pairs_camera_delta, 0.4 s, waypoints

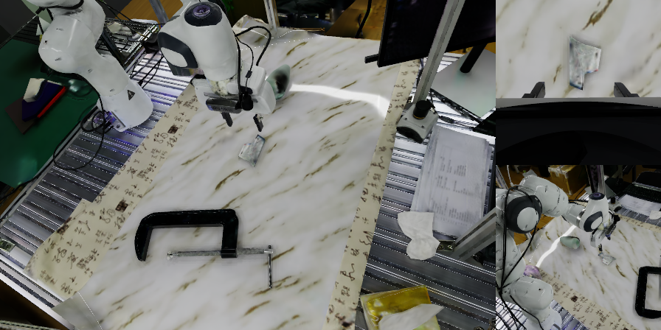R -8 -112 830, 22 51 83, -91 -19 36, 80. Camera 772, -20 -52 -83

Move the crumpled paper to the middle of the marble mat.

position x=-16 y=-20 z=-23 rotation rx=-0.6 ry=-0.7 rz=+0.7 grip=+1
